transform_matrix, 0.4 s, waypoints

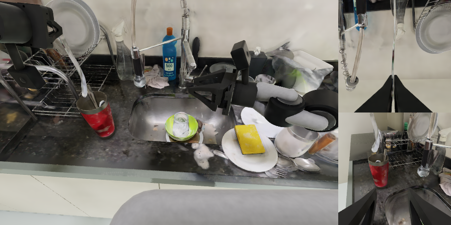R 396 -3 276, 40 91 -11, 91 -40 -1, 40. L 441 305 393, 90 -12 -41, 16 99 5, 2. Base. Camera 62 60 529, 69 1 -72, 0 -100 -1
right matrix: 0.053 0.915 0.401 0.396 0.096 -0.404 0.910 -0.003 0.994 -0.009 -0.109 0.276; gripper: 0.040
left matrix: -0.402 0.160 0.902 0.441 0.113 0.986 -0.124 0.305 -0.909 0.052 -0.414 0.393; gripper: 0.002
base: 0.000 0.000 0.000

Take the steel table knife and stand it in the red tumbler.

right matrix: 0.041 0.918 0.394 0.398 0.102 -0.396 0.912 -0.003 0.994 0.003 -0.109 0.280
left matrix: -0.393 0.153 0.907 0.441 0.114 0.987 -0.117 0.311 -0.913 0.057 -0.405 0.393; gripper: 0.000
